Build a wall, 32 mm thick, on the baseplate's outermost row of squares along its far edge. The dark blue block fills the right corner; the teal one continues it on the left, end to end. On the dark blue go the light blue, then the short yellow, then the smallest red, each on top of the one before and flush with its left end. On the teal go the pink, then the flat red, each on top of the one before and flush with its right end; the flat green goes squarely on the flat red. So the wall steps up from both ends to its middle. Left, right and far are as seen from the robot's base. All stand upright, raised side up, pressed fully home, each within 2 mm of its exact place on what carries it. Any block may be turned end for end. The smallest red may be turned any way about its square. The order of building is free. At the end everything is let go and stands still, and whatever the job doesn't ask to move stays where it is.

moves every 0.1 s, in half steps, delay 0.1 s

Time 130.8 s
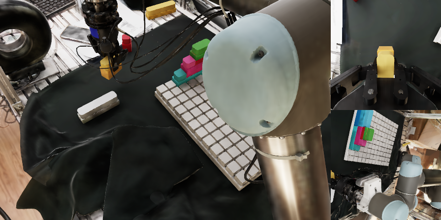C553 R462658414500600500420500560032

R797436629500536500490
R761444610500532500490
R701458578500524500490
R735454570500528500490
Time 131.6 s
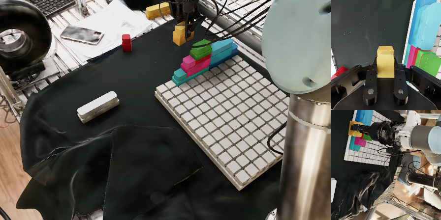C553 R519646437500600500437500577032

R634478512500516500490
R585488506500510500490
R547494501
R523498500
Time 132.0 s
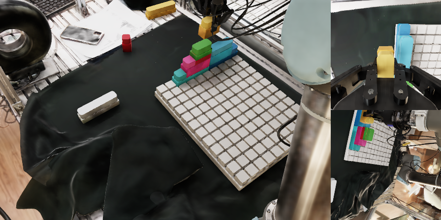C553 R537642439500600500442500582032

R510500499
R506502498
R504502499
hold
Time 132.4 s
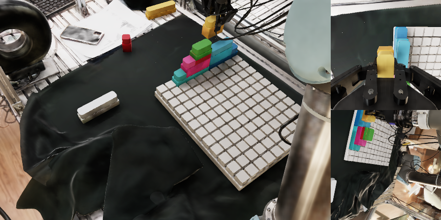C553 R539642439500600500443500582032

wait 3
R500500489
R503500478
R507500466
R509500461
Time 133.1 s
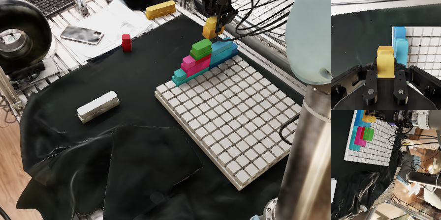C553 R539642437500600500443500582032

R510500456
R510500456
R511500458
R509500461
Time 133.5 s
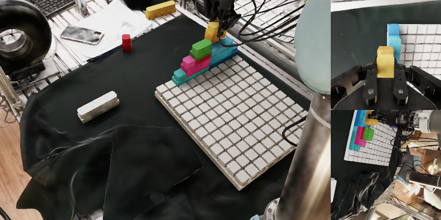C553 R540642432500600500443500582032

R508500463
R507500472
R502504480
R497508486
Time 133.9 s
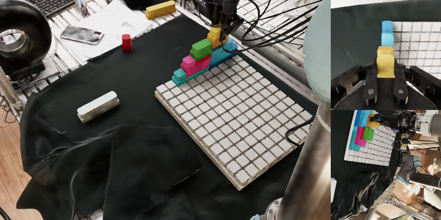C553 R541643428500600500443500582032

R495514493
R496518495
R495518498
R497518499
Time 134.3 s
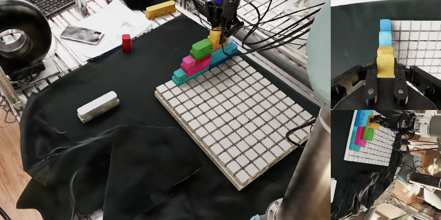C553 R541644426500600500443500582032

R498518501
R498516501
R499516503
R498516501
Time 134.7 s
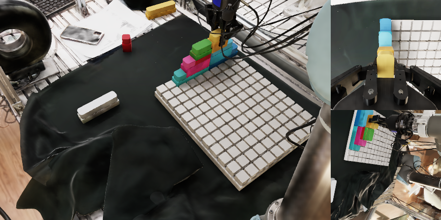C553 R541646426500600500443500582032

R498516501
R497516499
R498514501
R498514501
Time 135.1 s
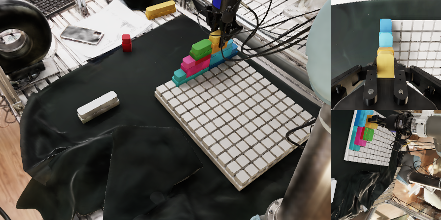C553 R541647426500600500443500582032

R498514501
R498512501
R498512501
R498512501
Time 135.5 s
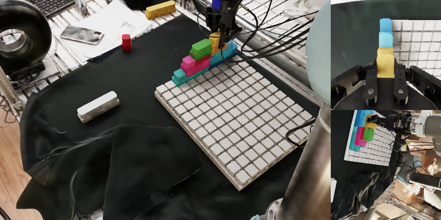C553 R541648426500600500443500582032

R498512501
R498512501
R498512501
R498512501
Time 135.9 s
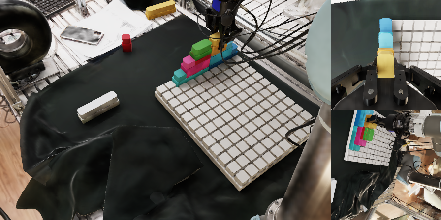C553 R541649426500600500443500582032

R498510501
R498508501
R498508501
R498506501
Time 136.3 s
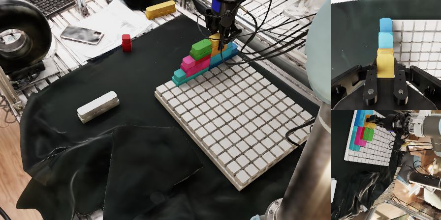C553 R541650427500600500443500582032

R498506501
R500506500
R500506500
R500506500
R500506500
R498506501
R498506501
R500506500
R500506500
R500504500500502500525
R500504500499502498525
R500502500499502498525
R500502500497500499525
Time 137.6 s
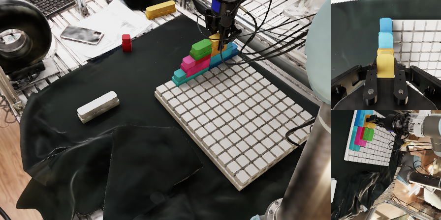C553 R541650427500600500443499582032

R500490500498500501525
R498476501500500500511
R498466501
R498458501
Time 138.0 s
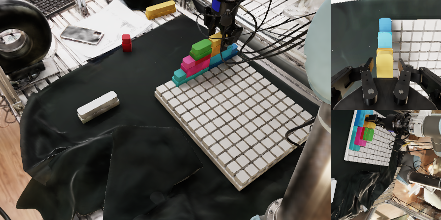C553 R541649426500600500443500582056

R499452503
R499450503
R499450503
R498448501
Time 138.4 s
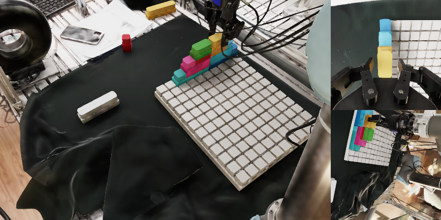C553 R541644426500600500444500583056

R498448501
R498450501
R498462501
R498474501
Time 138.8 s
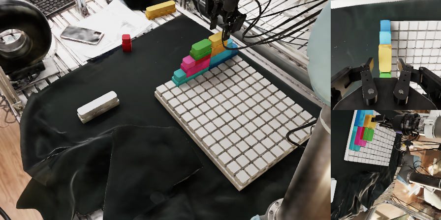C553 R541638426500600500444500583056

R499484503
R499490503
R499494503
hold
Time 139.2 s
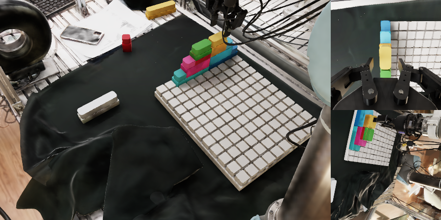C553 R541636426500600500444500583056

hold
hold
R500504500
R500504500
R500504500
R502504499
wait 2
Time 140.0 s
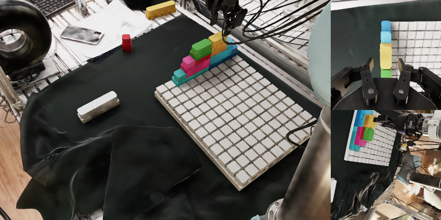C553 R541636427500600500444500583056

hold
R495500504
R479500518500506500500
R454502539500514500500
R421506564500524500500
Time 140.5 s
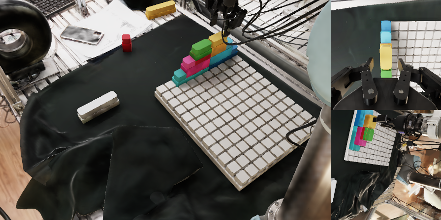C553 R540636427500600500444500583056

R387512584498534501500
R357522599498544501500
R326534608498550501500
R301550608500556500500
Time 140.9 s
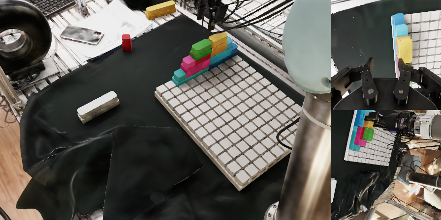C553 R529637437500600500455500589056

R281564600500558500500
R270578587500560500500
R266590571500560500500
R272596552500558500500
